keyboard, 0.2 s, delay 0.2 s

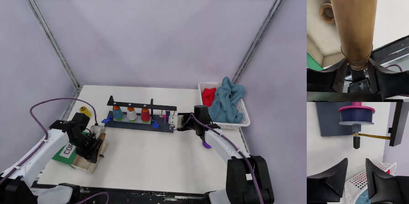R 172 729 471, -47 63 62, 6 -67 74, 41. L -295 744 257, 25 97 1, 89 -22 -41, 45. Camera 849, 0 77 63, 100 0 0

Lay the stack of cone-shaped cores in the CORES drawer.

L> a6 f1 w1 k1 q2 j2 x45
